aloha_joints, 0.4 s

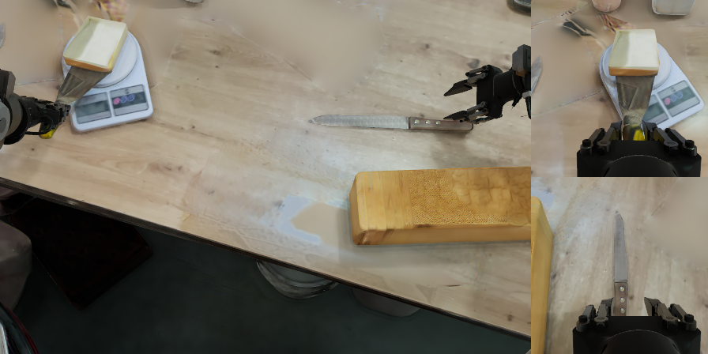R joints 37 50 -112 32 70 20 -72, 667 -379 90, 19 48 -85, 98 -11 16, 46. L joints -41 -42 94 -68 -104 38 2, 696 341 93, 52 -16 -84, -27 -96 2, 31. Camera 114 -14 1191, 36 -2 -93, -4 -100 0
[-0.720, -0.731, 1.640, -1.181, -1.810, 0.661, 0.043, 0.35, 0.654, 0.864, -1.961, 0.566, 1.223, 0.356, -1.256, 0.52]

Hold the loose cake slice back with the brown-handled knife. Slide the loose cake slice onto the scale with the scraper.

[-0.803, -0.648, 1.749, -1.339, -1.848, 0.556, -0.012, 0.00, 0.654, 0.864, -1.961, 0.566, 1.223, 0.356, -1.256, 0.52]
